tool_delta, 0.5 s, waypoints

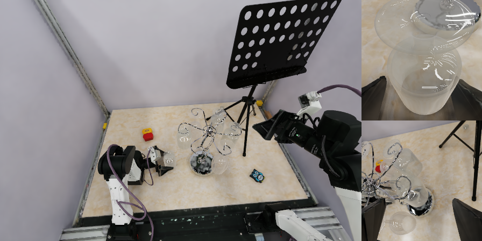R 296 444 334, -34 32 88, 89 41 19, 86. L -79 817 379, 96 7 29, 29 0 -96, 83. Camera 845, -1 77 64, 100 2 0

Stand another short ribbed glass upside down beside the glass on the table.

R500500500 L560500470501499497500
